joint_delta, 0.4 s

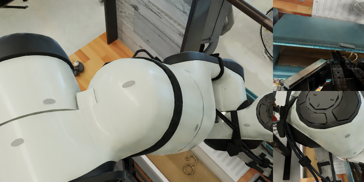R joints -21 58 6 -85 19 165 -50, 760 -220 279, 42 3 -91, -22 97 -7, 4. Camera 306 -251 1033, 30 38 -87, 79 -61 0

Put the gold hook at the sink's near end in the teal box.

R527525466543488462533496
